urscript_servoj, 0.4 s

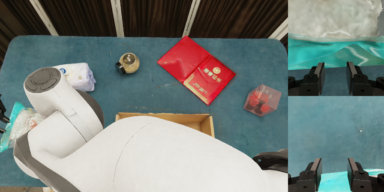R joints 36 9 22 -127 11 135 101, 261 225 176, -17 10 -98, -98 9 18, 30. L joints 28 -17 9 -152 4 123 83, 279 466 190, -17 -11 -98, -98 9 16, 26. Camera 160 -12 849, 35 1 -94, 5 -100 0
servoj([0.6261, 0.1643, 0.3897, -2.2175, 0.1874, 2.3522, 1.7636]) # right
rq_move(165) # right
servoj([0.4947, -0.2931, 0.1601, -2.6505, 0.0719, 2.1545, 1.4568]) # left
rq_move(178) # left

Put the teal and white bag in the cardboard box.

servoj([0.5526, 0.0026, 0.3861, -2.3820, 0.3314, 2.3361, 1.5515]) # right
servoj([0.4057, -0.4357, 0.0460, -2.7898, 0.0219, 2.1188, 1.2588]) # left
rq_move(177) # left
